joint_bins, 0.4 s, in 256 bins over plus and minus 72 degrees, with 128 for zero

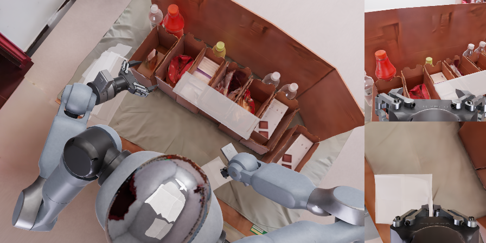R joints 13 58 -103 109 87 -40 27, 237 -112 94, -2 4 -100, 94 -35 -3, 8. L joints 108 -80 -74 -135 -14 33 45, 303 334 355, 79 -22 -57, -27 -96 -1, 103. Camera 71 -4 1472, 15 12 -98, 63 -78 0

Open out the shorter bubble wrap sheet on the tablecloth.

141 169 109 118 80 139 84 0 128 128 128 128 128 128 128 255
